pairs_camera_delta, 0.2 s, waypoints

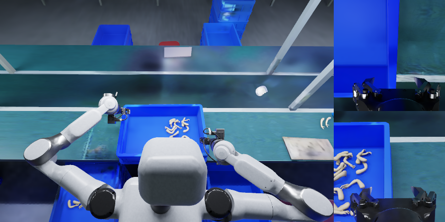R 257 167 1112, -2 -5 100, 100 0 2, 88. L -303 17 1219, -1 16 99, -100 1 -1, 88. Camera 1165, 0 -57 -82

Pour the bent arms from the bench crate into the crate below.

R: position x=-3 y=+9 z=+1 rotation rx=-1.5 ry=+0.4 rz=-0.3 | L: position x=+0 y=+1 z=+0 rotation rx=-0.1 ry=+0.2 rz=-0.7
